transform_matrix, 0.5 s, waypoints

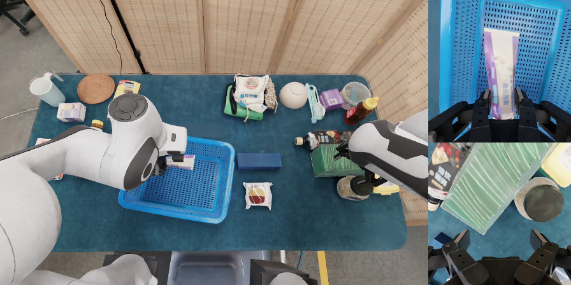R 390 -395 147, -4 10 -99, -71 -71 -4, 84. L 355 173 151, -1 0 -100, -99 -10 1, 31. Camera 163 -5 839, 36 4 -93, 11 -99 0
right matrix: 0.707 -0.706 -0.042 0.390 -0.700 -0.708 0.097 -0.395 -0.098 -0.039 -0.994 0.147; gripper: 0.084
left matrix: 0.103 -0.995 -0.007 0.355 -0.995 -0.103 0.002 0.173 -0.002 0.006 -1.000 0.151; gripper: 0.031

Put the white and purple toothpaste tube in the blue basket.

right matrix: 0.792 -0.610 -0.027 0.369 -0.608 -0.792 0.056 -0.424 -0.055 -0.028 -0.998 0.146; gripper: 0.085
left matrix: -0.047 -0.999 -0.019 0.296 -0.999 0.047 0.009 0.126 -0.008 0.019 -1.000 0.135; gripper: 0.000
